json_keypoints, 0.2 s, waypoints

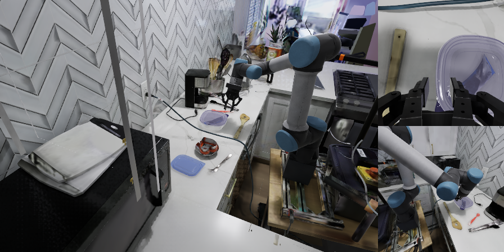R 476 -92 132, 6 36 -93, 99 11 11, 28. Camera 159 1153 875, 35 -74 -57, -90 -43 0
{"arm": {"points": [468.5, -135.3, 243.9, 452.2, -95.0, 129.5, 499.7, -89.7, 134.7]}}

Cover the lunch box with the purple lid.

{"arm": {"points": [468.0, -141.3, 258.7, 452.1, -101.8, 143.9, 499.7, -96.4, 149.3]}}
